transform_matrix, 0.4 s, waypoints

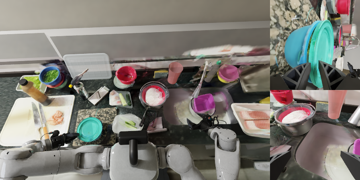R 257 -407 196, 75 34 -57, 39 -92 -3, 89. L 176 385 137, 44 -77 -46, 23 -39 89, 22. Camera -86 -5 1136, 52 -1 -85, -2 -100 0
right matrix: 0.536 0.393 0.747 0.257 0.202 -0.919 0.338 -0.407 0.819 -0.030 -0.572 0.196; gripper: 0.089
left matrix: 0.866 0.229 0.444 0.176 0.499 -0.393 -0.772 0.385 -0.002 0.890 -0.455 0.137; gripper: 0.022

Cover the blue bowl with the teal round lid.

left matrix: 0.867 0.227 0.444 0.176 0.499 -0.394 -0.772 0.387 0.000 0.890 -0.455 0.136; gripper: 0.020
